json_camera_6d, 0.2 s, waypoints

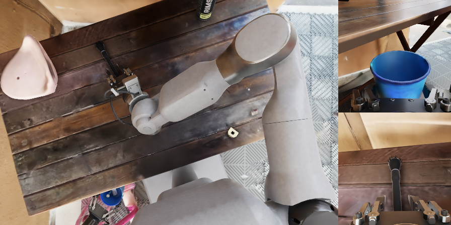R -208 -166 807, -51 -60 62, 85 -47 24, 40. L -216 313 881, 54 -72 44, 82 57 -7, 74. Camera 800, -2 -9 -100
{"right": {"position": [-0.208, -0.166, 0.807], "rotation": [-0.154, -0.649, -0.745, 0.849, -0.473, 0.236], "gripper": 0.040}, "left": {"position": [-0.216, 0.313, 0.881], "rotation": [0.202, -0.400, -0.894, 0.819, 0.569, -0.070], "gripper": 0.074}}

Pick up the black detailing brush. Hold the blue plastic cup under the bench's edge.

{"right": {"position": [-0.208, -0.166, 0.807], "rotation": [-0.155, -0.649, -0.745, 0.849, -0.473, 0.235], "gripper": 0.044}, "left": {"position": [-0.216, 0.313, 0.881], "rotation": [0.200, -0.401, -0.894, 0.819, 0.569, -0.072], "gripper": 0.032}}
